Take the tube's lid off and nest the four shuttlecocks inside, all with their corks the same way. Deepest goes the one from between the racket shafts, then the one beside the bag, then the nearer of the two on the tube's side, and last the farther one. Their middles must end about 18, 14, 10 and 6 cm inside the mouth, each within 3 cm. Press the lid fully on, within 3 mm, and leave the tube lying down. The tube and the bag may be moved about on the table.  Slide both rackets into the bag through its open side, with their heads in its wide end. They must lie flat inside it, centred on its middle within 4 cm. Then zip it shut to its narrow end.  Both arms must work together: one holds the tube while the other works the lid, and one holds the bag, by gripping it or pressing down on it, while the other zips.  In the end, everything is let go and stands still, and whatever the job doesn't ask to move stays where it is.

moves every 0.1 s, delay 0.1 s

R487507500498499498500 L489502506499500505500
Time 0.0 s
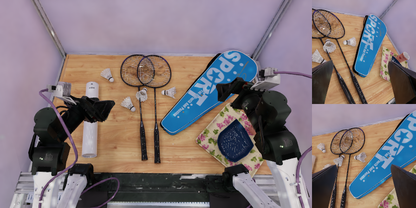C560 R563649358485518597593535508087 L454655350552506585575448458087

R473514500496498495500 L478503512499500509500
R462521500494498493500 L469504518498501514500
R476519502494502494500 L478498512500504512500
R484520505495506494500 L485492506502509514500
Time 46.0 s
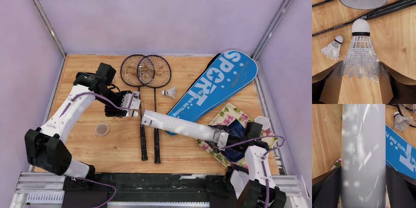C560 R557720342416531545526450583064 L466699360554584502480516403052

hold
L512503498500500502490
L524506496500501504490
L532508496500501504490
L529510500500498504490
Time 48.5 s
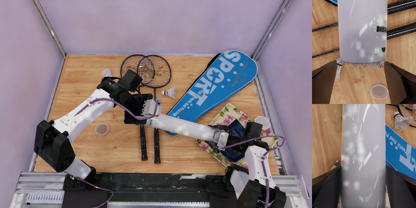C560 R557720342416531545526450583064 L484704357551586502478515404074

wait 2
L487494502
L475489504
L464484505
L458479504
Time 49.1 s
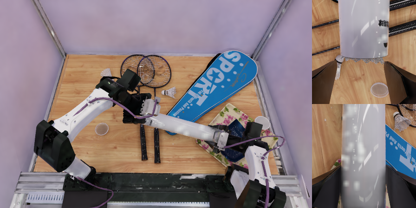C560 R557720342416531545526450583064 L479704359549587502480514403074

L475481513502503497500
L494485524504504495500
L509490535505504493500
L515499542504502493500
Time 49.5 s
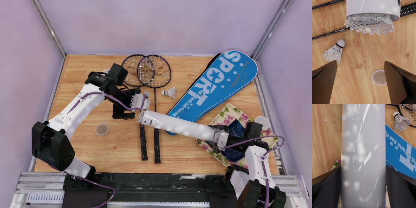C560 R557720342416531545526450583064 L472703363549587503481514403074

L515502548505501493500
L516499551507500492500
L520496552508500492500
L524497551509500491500
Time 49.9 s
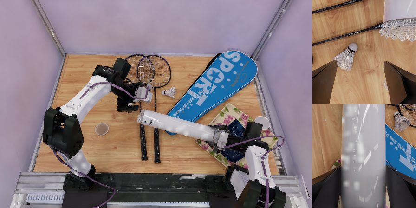C560 R557720342416531545526450583064 L475708375550587504482515403074

L526498549508500492500
L531500544508500492500
L536500541508499491500
L539500538508499491500
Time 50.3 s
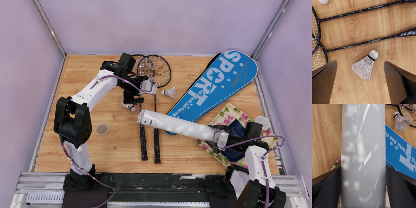C560 R557720342416531545526450583064 L481713388552585509484520403074

L545500532507499491500
L550499529508499492500
L551499526508498492500
L551499525508497493500
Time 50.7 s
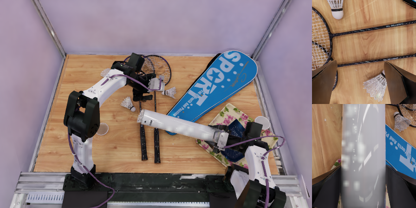C560 R557720342416531545526450583064 L493719395556582512486524404074

L549499526508496493500
L546498527508496493500
L534494523507497494500
L530492521507497495500
